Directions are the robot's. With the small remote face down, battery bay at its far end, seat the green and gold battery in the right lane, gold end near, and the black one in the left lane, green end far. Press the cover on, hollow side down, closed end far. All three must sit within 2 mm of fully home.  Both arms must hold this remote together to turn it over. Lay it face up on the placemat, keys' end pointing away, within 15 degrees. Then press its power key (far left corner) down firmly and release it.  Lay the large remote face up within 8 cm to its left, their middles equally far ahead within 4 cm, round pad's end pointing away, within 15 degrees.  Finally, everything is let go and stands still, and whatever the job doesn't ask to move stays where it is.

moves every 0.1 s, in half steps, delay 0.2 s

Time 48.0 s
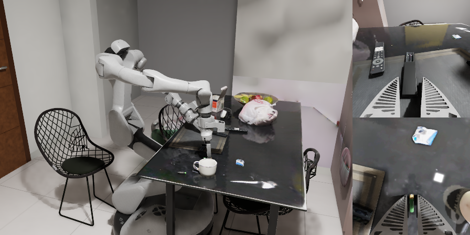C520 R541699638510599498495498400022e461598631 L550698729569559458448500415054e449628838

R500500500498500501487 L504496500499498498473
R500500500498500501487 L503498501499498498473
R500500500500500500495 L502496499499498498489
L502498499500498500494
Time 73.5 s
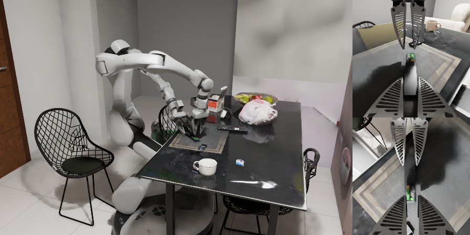C520 R528687701493598519589498546028e469577641 L515698722537558428411500455035e446603850

R493446477514546514518 L500500500500500500514
R490432468524566523500
R488438453529576532500
R485448450533576536500
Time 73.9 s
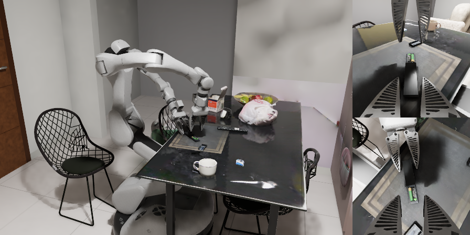C520 R526679700490595529597502525059e466575635 L515698722537558428411500455053e446603850

R483462451536576538500 L500484500
R481470451538574539500 L501468497
R479478452542572542500 L504464471500512500500
R481482451542570542500 L512466446503524501500
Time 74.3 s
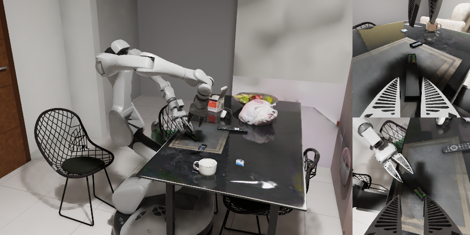C520 R523668693490581558593528476059e456577621 L516695723537558428411501454053e447602849

R481488450541570544500 L530468433504536499500
R479490450543568546500 L541472429505542496500e609500456
R477496451544566547500e409564458 L557466431503542492500e592530454
R477500451543564550500e405564464 L565460428501542491500e583554449
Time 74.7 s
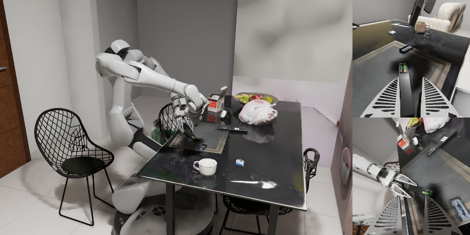C520 R520662686501561580565560453059e443585610 L514693714524560424405498468053e458599847

R467512453544562558500 L572458414501546491500e598568426
R467514453544560560500 L576456402501552491500e616570400
R471516458541554561500 L577458389499556492500e632560370
R472524459535546564500 L577458383499558492500e639534344
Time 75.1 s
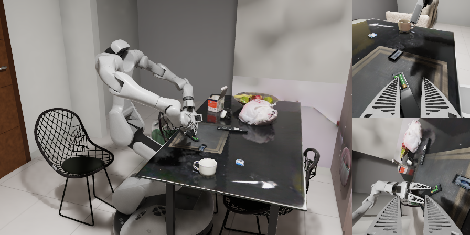C520 R517657677527533590510592463059e424596603 L519693702498564423400497501053e476609834

R477522474525528548500 L574458380497552493500e630504332
R483522483515514535500e487514501 L569460384497544493500
R490518491505506519500e499512503 L551478414495526493500
R490516497501500508500 L531486437494510496500
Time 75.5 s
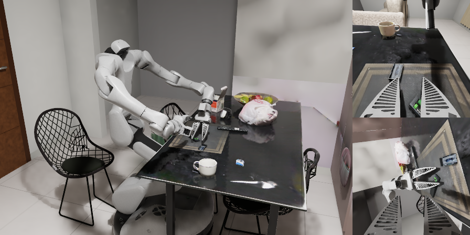C520 R514658671541525588470595486059e414598601 L527693686473565429406497533053e497616811

R497508499 L510500470e516484470
R497508499 L502498489e510486492
R497506499 L509488496
R497506499 L505492496
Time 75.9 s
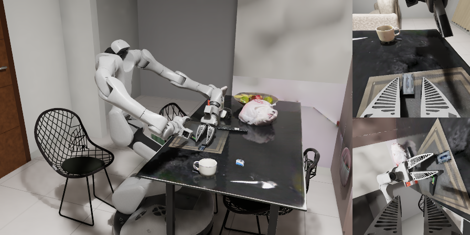C520 R513660670541526587462592490059e414600601 L533692675466565432410499544053e506614793

R497506499 L503494497
R497506499 L501494497
R499504498 L501496497
hold
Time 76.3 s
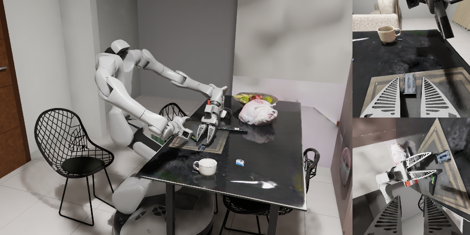C520 R513660671541526587462592490059e414600601 L534692674466565432410499544053e506613793

hold
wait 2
L501516497
L503532497500498500500
L500534500
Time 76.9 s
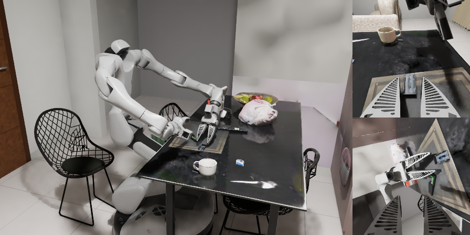C520 R513661670541527587462592490059e414600601 L534691674467565432410500544053e506613793

L497530503
L497524503e507488495
L497520503e509484496
L510502505
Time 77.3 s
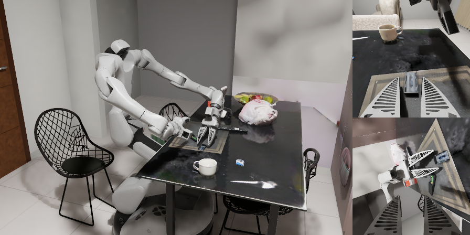C520 R513661670541527587462592490059e414600601 L534696673467564431410500543053e506614791

L506502504
L501504504502500499475
L499504503502500499475
L499504503502500499489
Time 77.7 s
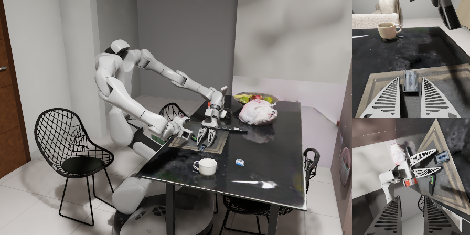C520 R513661670541527587462592490059e414600601 L535697674467565431410500543047e507612790

L500506504
L500504504
L501504502
L501504502500500500507
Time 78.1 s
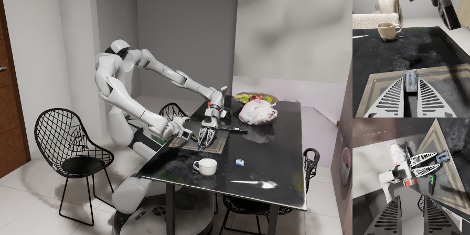C520 R513661670541527587462592490059e414600601 L535697673467565431410500543032e507612790

hold
hold
hold
hold
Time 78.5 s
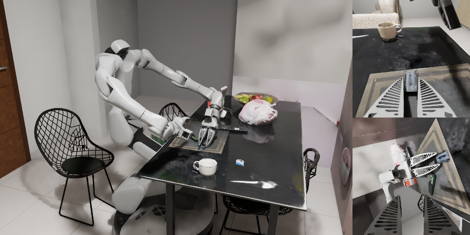C520 R513661670541527587462592490059e414600601 L535697674467565431410500543032e507612791

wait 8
L497484503
L494464507
L487440516498490516500
L481426524494480530500
L474440538491466555500
L471452541488456575500e468508566
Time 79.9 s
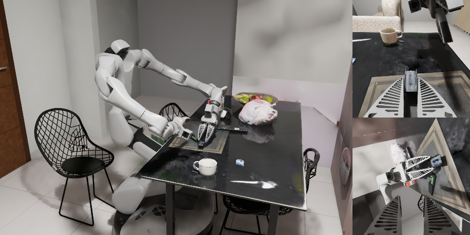C520 R513661670541527587462592490059e414600601 L534690674467563430409497541032e507610795

L470472546489450583500e457518568
L477476545488450582500
L470488544489450583500
L467496543490452585500
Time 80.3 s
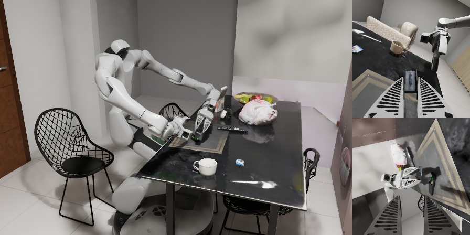C520 R513661670541527587462592490059e414600601 L529674681466534412414450513032e499613809

Re501488497 L463502542490452585500
Re501486497 L464504540488452586500
R510500509 L459510537488452586500
R514506520 L462510536489452583500e391512568
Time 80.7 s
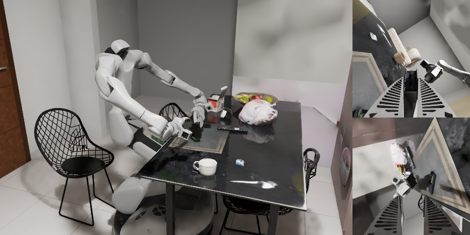C520 R512661671541526588461592491059e414600601 L527668686485511402449414498032e487618822

R522514547 L465512533490454581500e393504562
R528522567 L460518530488456582500
R518522557 L469518520492468559500
R509520539 L479518512497478537500
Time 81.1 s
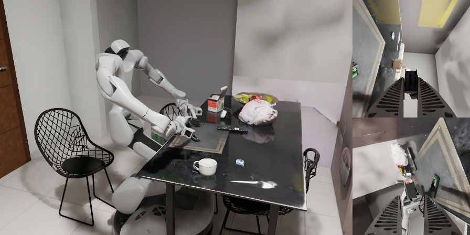C520 R516661674542526587463592490059e416599602 L524664692517500401507400501032e467620835

R502514521e499508503 L496508506498488518500
R495512510e494506500 L497506503500496506500
R493506503 L503502503
R493506503 L505500502
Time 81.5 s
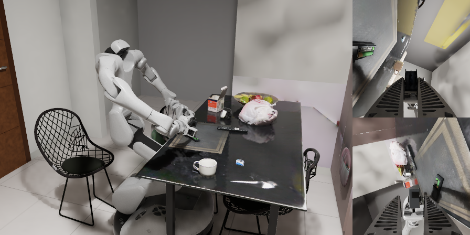C520 R520663683541527587463592489059e420601603 L520666695532504405536407508032e458619840

R494504502 L507498502
R494504502 L507498502
R494504502 L504498500
hold
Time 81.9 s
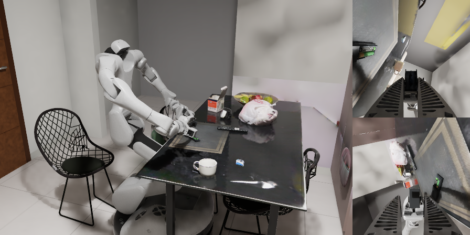C520 R520664683541527587462592490059e419601603 L520666695532504405536407508032e458618841

hold
hold
hold
hold
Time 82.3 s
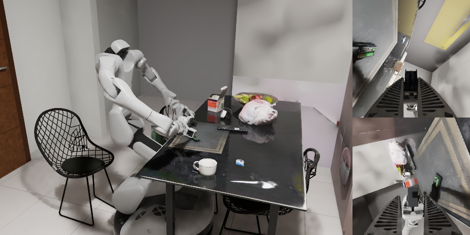C520 R519664683541527587462592490059e419601603 L521666695533504406536407508032e458618841

R506504510499500498500
R510510522
R514514535
R516518543
R510516532
R503510520
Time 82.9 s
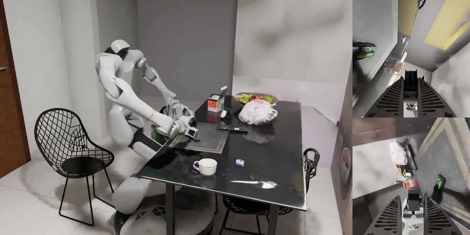C520 R522665687541526587463592490059e421602604 L521666695533504406536407508032e458618841

R501506508e497514503
R499506503e494512502
R494508500500500500470
R496506500500500500470
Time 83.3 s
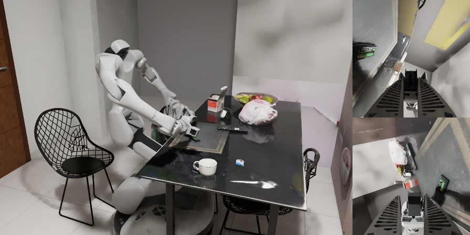C520 R524666691541526587463592490059e423604604 L521666695533504406536407508032e458618841

R497502499500500500486
hold
hold
hold
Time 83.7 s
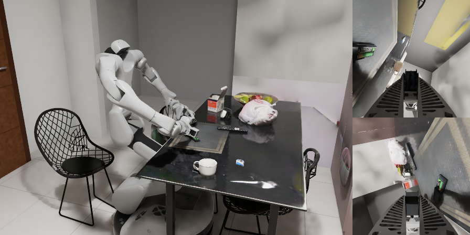C520 R523667691541526587463592489032e422604605 L521666695533504406536407508032e458618841

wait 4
L501500502500500500523
L501500502500500500523
L498500501500500500514
hold
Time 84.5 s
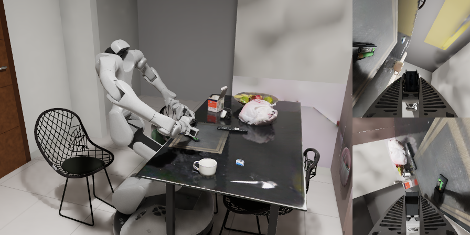C520 R523667691541526587463592490032e422604605 L521666695533504406536407508046e458618841

hold
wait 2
L494498517
L488498535
L475506546506504493500
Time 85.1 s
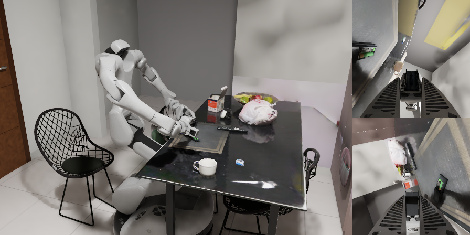C520 R523667691541526587463592490032e422604605 L521666696533504406536407509053e458617841

L470508550511508485500
R502490506492494490500 L468524551532518460500
R504478511484488480500 L467536549547526439500e484440521
R515460516471472464500 L474548544554528430500e466462522
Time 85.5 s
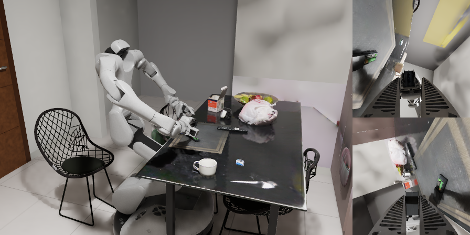C520 R523667691540527587464593488032e423604605 L519665705531506405524403502053e457608845

R514456520459456454500 L474558544555526432500
R517458521454442451500 L478552536554526430500
R513468523452436454500e602462542 L483552534556526427500e463484516
R511478524452432458500e608460557 L486552531555526425500e463494514
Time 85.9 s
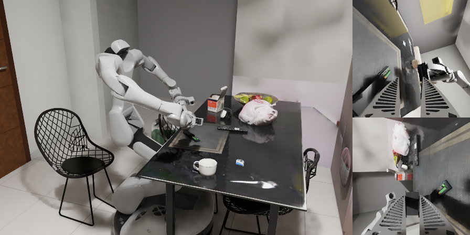C520 R523663695527540588495592460032e430598606 L517672714522529407469412465053e454598848

R503492525454430464500 L492548529553526426500
R506492526454428464500 L492548523550524429500
R507492525456428463500 L492550518547524433500
R505502524457426465500 L493540509534518450500
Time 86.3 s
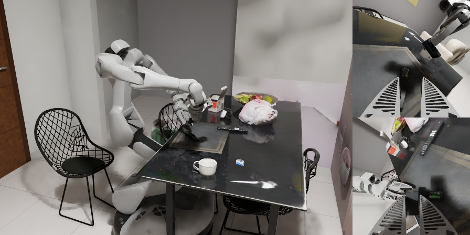C520 R524662697500565576545568442032e451589617 L516682720528551419423461449053e449594850

R504506522457424465500 L493532503523512470500e501514497
R504512522457422467500 L496518501509506486500e489522500
R502516521457420467500 L508502503
R499524520462418468500 L503500503
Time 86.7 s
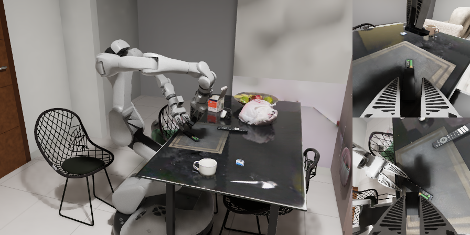C520 R524664700487585551581539456032e463578630 L514690722536558427411498454053e450594850

R498532518464416469500e518464553 L503502503
R498544516469418469500 L503502503e485514501
R496554517473420470500 L501502504e484518502
R496548512484438480500 L501502502
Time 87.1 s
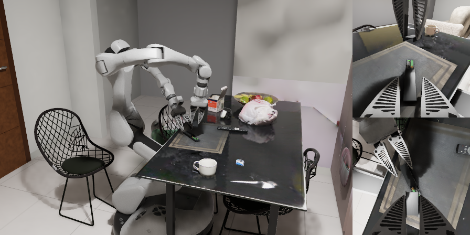C520 R525671703491599513599508510032e469569644 L514690722537558427411500455053e449595850

R495540510494458490500
R501522502498482494500
R494510500
R499504496
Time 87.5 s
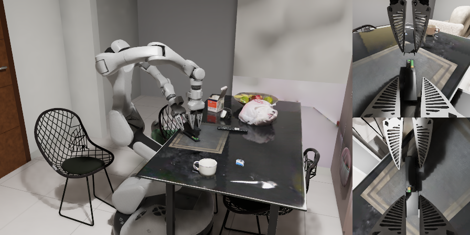C520 R525679705502600502589497546032e470567647 L515690722537558427411500455053e447597851

R500502496
R500502496
R500502496
R500502496
